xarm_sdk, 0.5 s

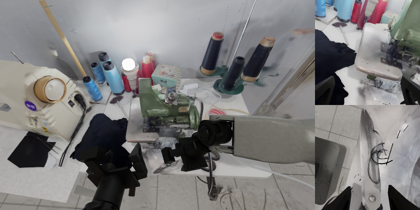R 423 193 24, -11 36 -93, 96 28 0, 47. L 407 364 175, 92 0 -38, 12 -95 29, 89. Camera 269 240 565, 61 7 -79, 4 -100 -6
right.set_servo_cartesian([422.8, 193.2, 24.0, -179.8, -22.1, 106.2])
right.set_gripper_position(447)
left.set_servo_cartesian([406.6, 363.8, 174.6, 142.5, -61.2, 41.2])
left.set_gripper_position(843)

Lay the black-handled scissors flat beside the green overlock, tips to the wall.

right.set_servo_cartesian([424.5, 193.6, 9.7, -180.2, -22.2, 106.5])
right.set_gripper_position(448)
left.set_servo_cartesian([406.6, 363.6, 174.5, 142.4, -61.2, 41.1])
